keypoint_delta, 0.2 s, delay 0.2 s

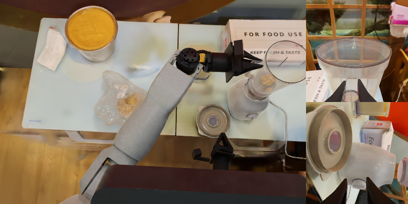R 258 1045 155, 18 34 92, 6 -94 33, 25. L 312 772 333, 100 3 -2, -2 0 -100, 15. Camera 1150, 0 96 27, 100 0 0

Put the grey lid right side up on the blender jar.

R507505498496502501496493503 L501500500499498513499498483
